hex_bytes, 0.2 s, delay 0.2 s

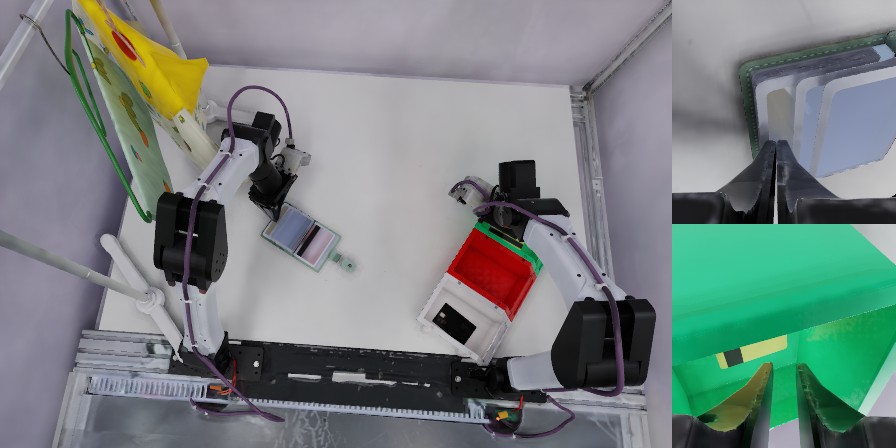R 403 906 274, 21 93 31, 50 -37 78, 13. L -140 941 302, 25 95 -18, 80 -31 -51, 0. Camera 966, 0 96 28, 100 0 0

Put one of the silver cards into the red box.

88886466786E8598B1D8A7FD7FC7FF800800800FFF
